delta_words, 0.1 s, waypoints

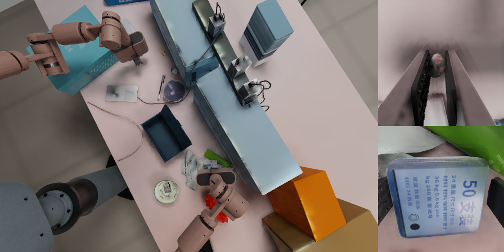R 116 888 -132, 10 99 2, 99 -10 8, 82. L -262 898 415, 1 100 0, -90 1 -43, 11. Camera 911, -1 100 9, 100 1 0

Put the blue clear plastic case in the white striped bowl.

R down 2 tipaway 0 open 1 L right 0 tipaway 0 close 11
